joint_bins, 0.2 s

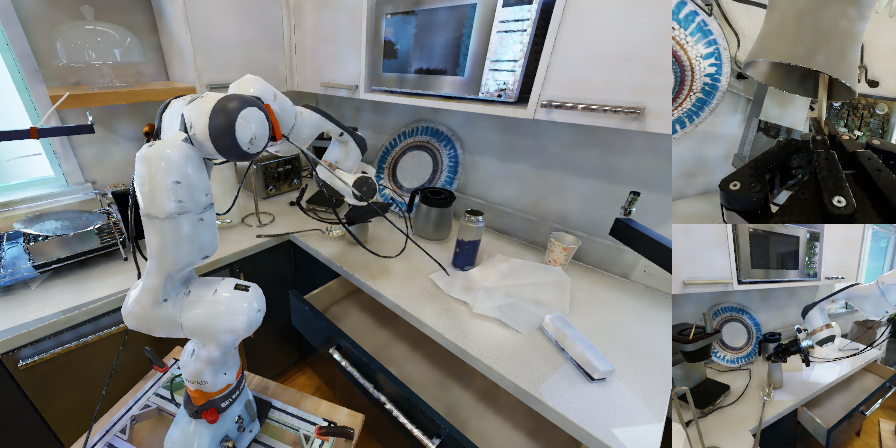R joints 18 6 -31 -123 105 142 -141, 692 -59 188, 82 41 -41, -53 80 -27, 6. Camera -317 -402 626, 82 32 -47, 36 -93 0

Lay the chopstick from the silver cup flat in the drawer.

129 125 128 129 121 132 135 0
